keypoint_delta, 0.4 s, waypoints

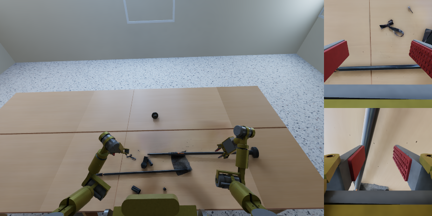R 400 1123 606, -31 94 12, 28 21 -94, 44. L -340 1060 579, 0 97 22, 100 0 1, 83. Camera 1213, -2 71 70, 100 3 0

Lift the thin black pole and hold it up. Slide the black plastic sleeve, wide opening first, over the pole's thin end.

R510510525498492517462489502 L535490520499496514499496514
